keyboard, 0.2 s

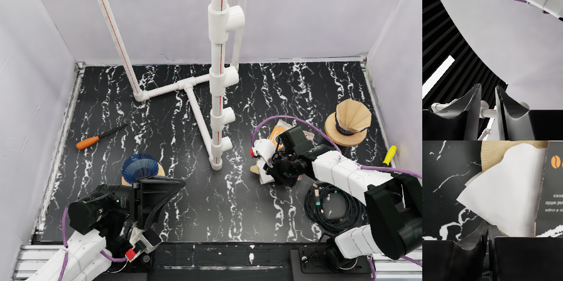R 185 937 402, -40 89 21, 45 -1 89, 0. L -82 616 248, 93 -28 -22, 36 78 51, 17. Camera 976, -2 86 50, 100 2 0

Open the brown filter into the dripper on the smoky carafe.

R> d3 w8
